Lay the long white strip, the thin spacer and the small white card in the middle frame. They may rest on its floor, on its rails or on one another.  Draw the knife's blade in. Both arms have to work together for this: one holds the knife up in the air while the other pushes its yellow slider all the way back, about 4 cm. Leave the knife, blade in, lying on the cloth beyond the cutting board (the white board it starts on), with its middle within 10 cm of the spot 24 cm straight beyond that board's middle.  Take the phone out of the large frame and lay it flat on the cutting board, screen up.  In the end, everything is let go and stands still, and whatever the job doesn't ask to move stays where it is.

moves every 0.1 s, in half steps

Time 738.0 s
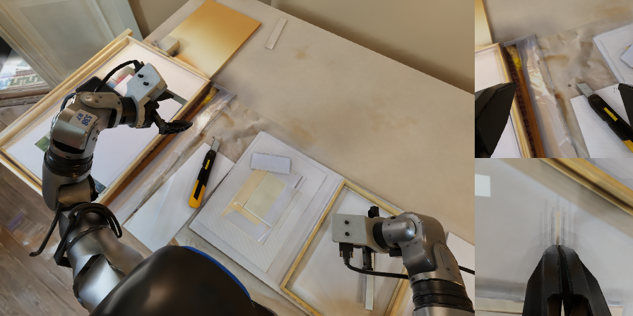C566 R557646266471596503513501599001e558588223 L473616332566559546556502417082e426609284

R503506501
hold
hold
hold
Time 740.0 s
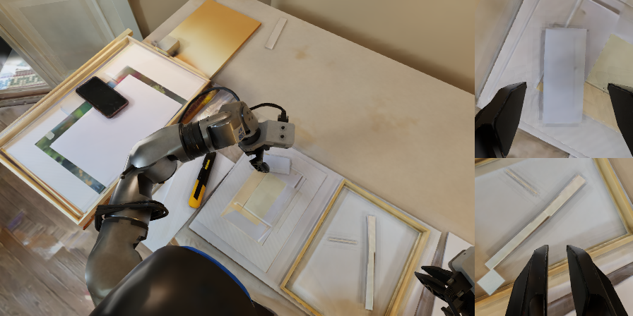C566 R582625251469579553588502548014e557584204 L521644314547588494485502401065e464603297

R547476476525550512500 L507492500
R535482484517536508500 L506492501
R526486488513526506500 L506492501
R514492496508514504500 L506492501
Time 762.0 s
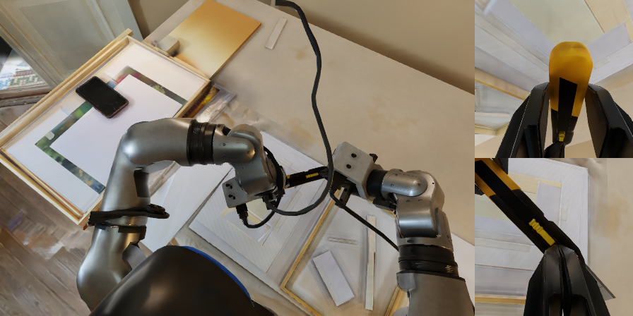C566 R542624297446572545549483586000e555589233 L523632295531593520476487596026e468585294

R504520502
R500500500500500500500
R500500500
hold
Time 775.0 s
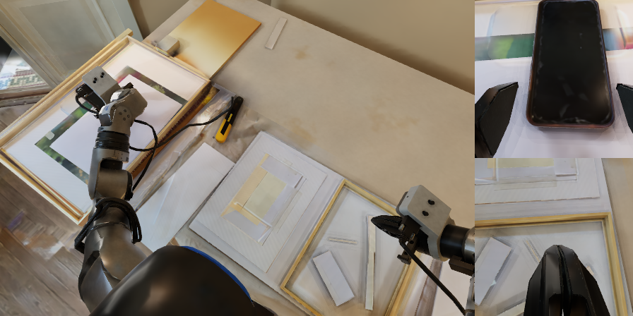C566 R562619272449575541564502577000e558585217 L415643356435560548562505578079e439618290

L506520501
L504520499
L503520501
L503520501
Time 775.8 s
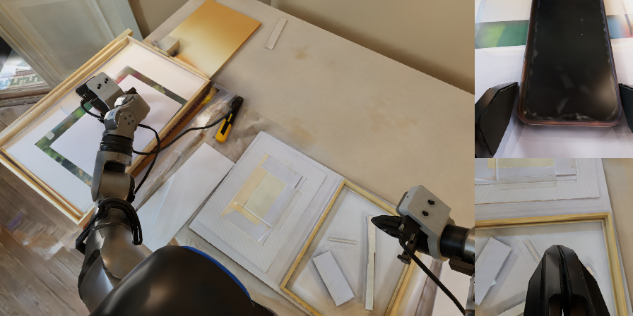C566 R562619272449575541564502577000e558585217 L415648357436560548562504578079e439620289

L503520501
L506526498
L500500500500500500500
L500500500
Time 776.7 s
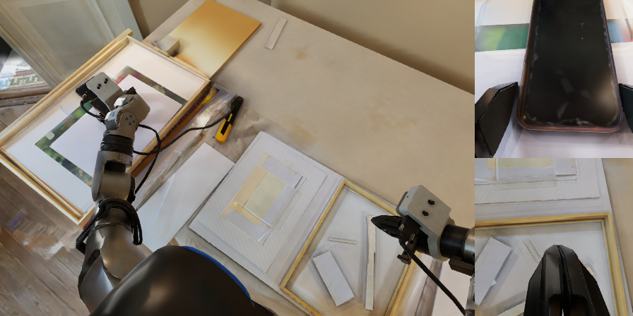C566 R562619272449575541564502577000e558585217 L414648357435558549562504578076e439620289

L503500501502500499460
L500500500502500499460
L500500500502500499460
L501500502500500500460
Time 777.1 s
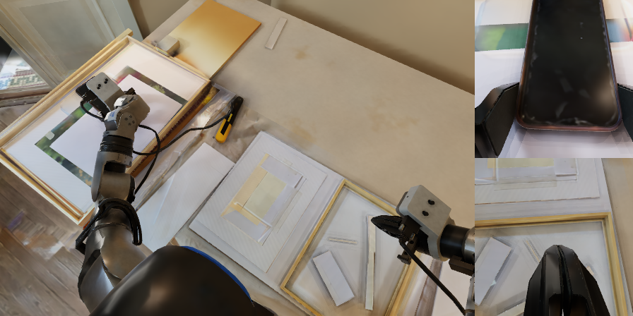C566 R562619272449575541564502577000e558585217 L414648357435558549562503578074e439620289

hold
hold
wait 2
L500490500
L500480500
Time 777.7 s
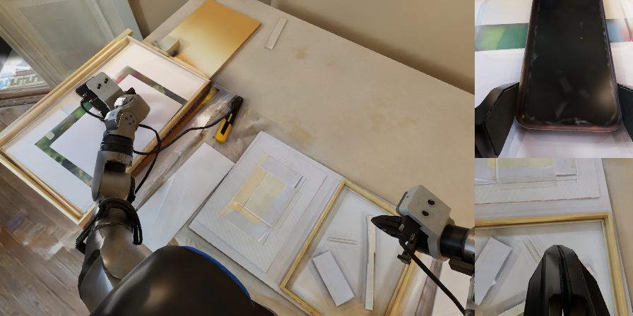C566 R562619272449575541564502577000e558585217 L414648357435559548562504578074e439620289

L500456500
L500432500
L507430488509520503490
L517444475512540507490
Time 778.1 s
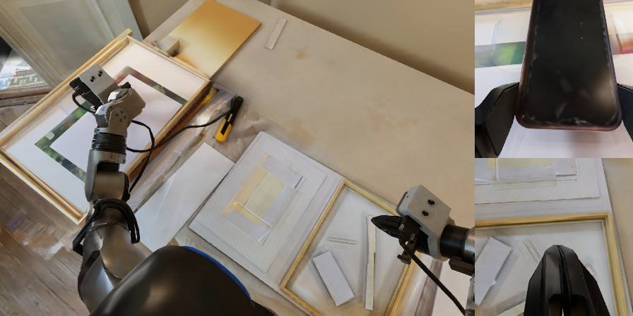C566 R562619272449575541564502577000e558585217 L414641355436557552566507575074e435619287

L535460462517562508490
L550462460524574503490
L559466451523578499490
L564466445520578494490
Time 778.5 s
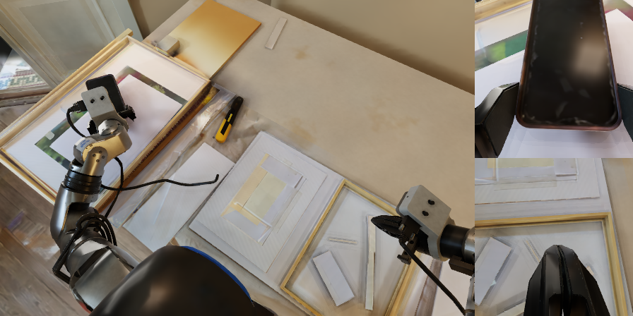C566 R562619272449575541564502577000e558585217 L421640345462552577591507540074e421624271

L570468439514578493490
L572470431511578495490
L578476422507578496490
L579480416502576499490
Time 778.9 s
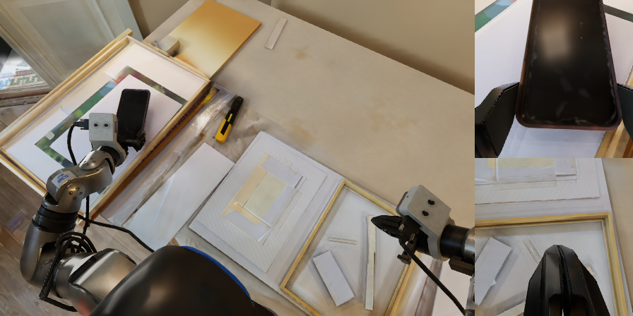C566 R562619272449575541564502577000e558585217 L436640332505552585600503492074e414624256

L584484410497574502490
L590490404492572503490
L587496406491562504490e493488471
L581498413490554507490e496490486
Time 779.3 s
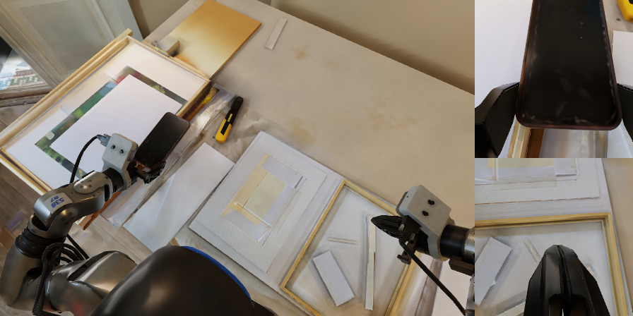C566 R562619272449575541564502577000e558585217 L451640317537557574588503453074e412621249

L575502421490544507490
L572506424488540508490
L556518439490530507490
L543530452490522507490
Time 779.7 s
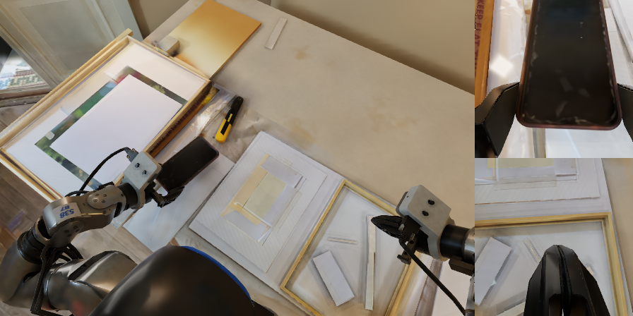C566 R562619272449575541564502577000e558585217 L466642302553563557571504430074e411619250

L521540474492510503490
L507542488
L496542498
L493540500
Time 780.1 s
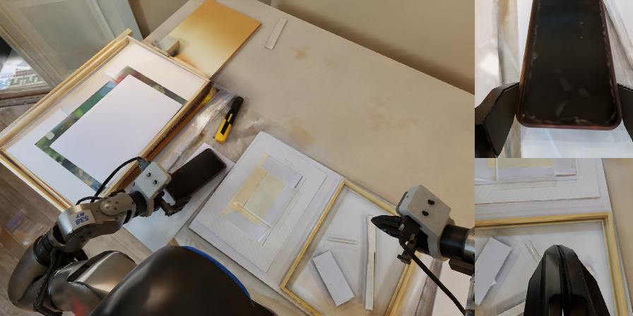C566 R562619272449575541564502577000e558585217 L468649300554565554569503427074e413624248

L494524502
L497508502e497494492
L494504499e494490494
L494504499
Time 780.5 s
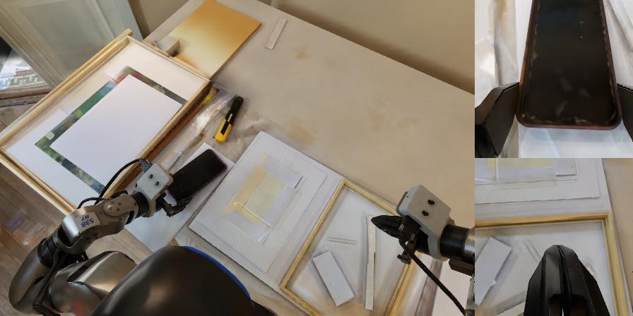C566 R562619272449575541564502577000e558585217 L468650300554564554568504427074e414624247

L494504499
L494504499
L493504500
L494502499
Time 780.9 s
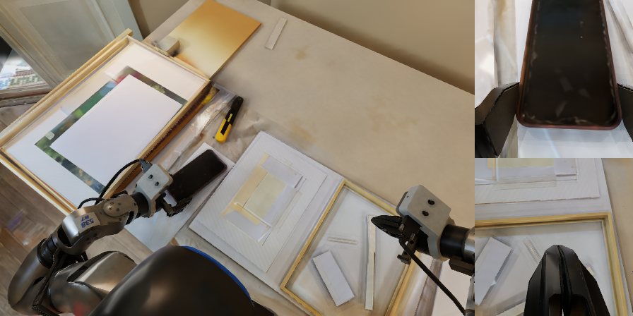C566 R562619272449575541564502577000e558585217 L468650300555564554569503427074e413624247

L494502499
L494502499
L496502501
hold
hold
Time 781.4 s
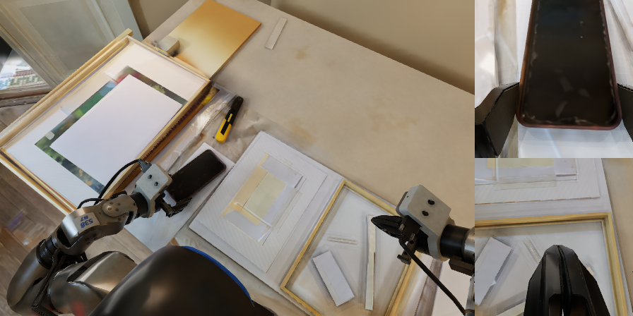C566 R562619272449575541564502577000e558585217 L468650300554564554569503428074e413624247

L498502501499500503514
L498502501499500503509
L500500500500500500507
L506496498
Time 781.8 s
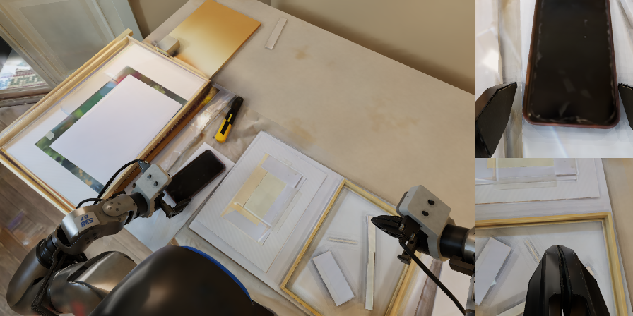C566 R562619272449575541564502577000e558585217 L467651300553565554570503428081e413624247

L506496498
L503498501
hold
L501484502
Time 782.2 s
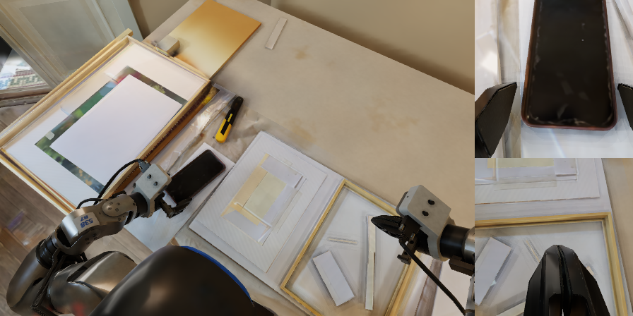C566 R562619272449575541564502577000e558585217 L467651300553565555569503428081e413623247

L502468499
L503450508
L503440519
L503448522
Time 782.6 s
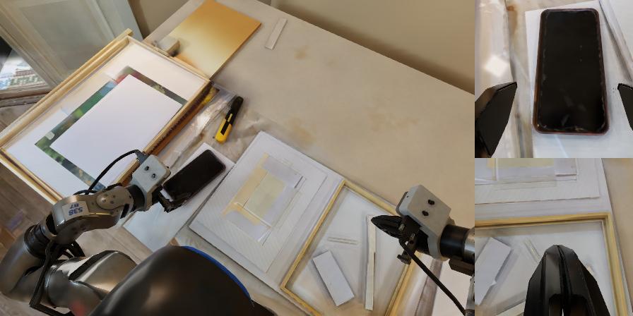C566 R562619272449575541564502577000e558585217 L468644302553565554568505427081e411619252

L500458522
L500476514
L499488510e496482505
L499494506e497488499
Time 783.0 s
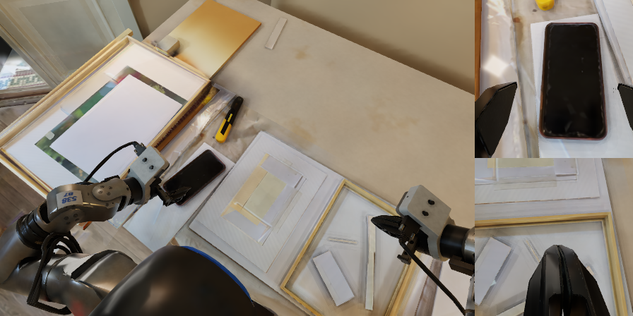C566 R562619272449575541564502577000e558585217 L468639303554565554569503427081e410614256

L499494506
L499494506
L499496506
L498498504
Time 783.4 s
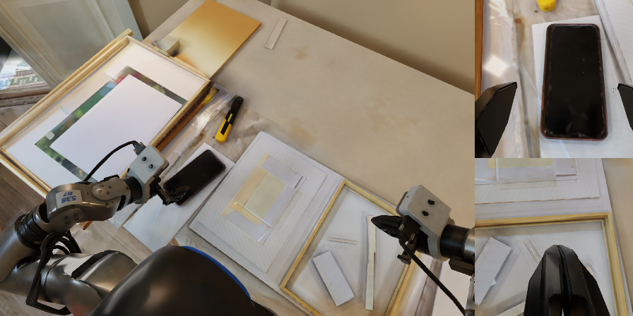C566 R562619272449575541564502577000e558585217 L468639304553565554569503428081e410613256

hold
hold
hold
hold
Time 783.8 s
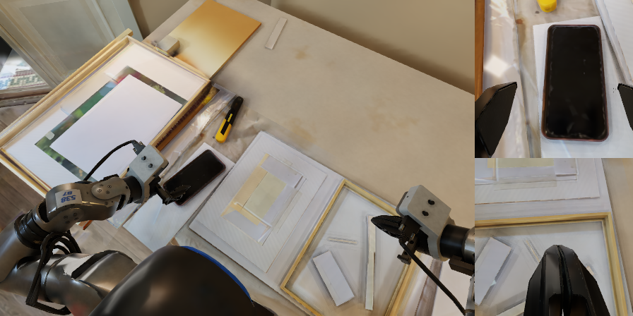C566 R562619272449575541564502577000e558585217 L468638304554565554569503428081e410613256

hold
hold
hold
hold
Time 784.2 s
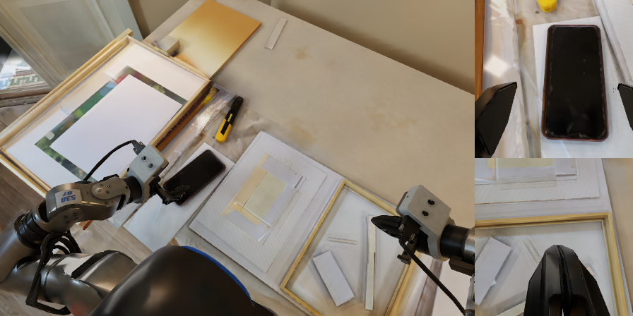C566 R562619272449575541564502577000e558585217 L468638304554565554569503428081e410613256

hold
hold
hold
hold
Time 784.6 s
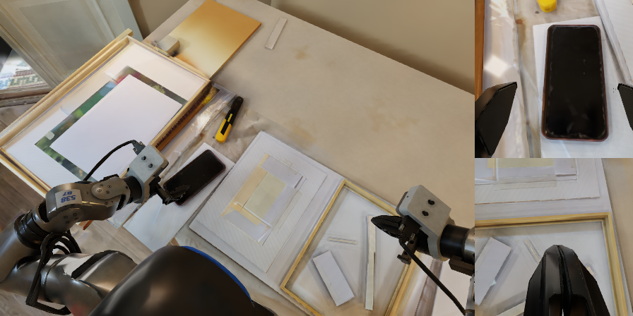C566 R562619272449575541564502577000e558585217 L468638304554565554569503428081e410613256

done
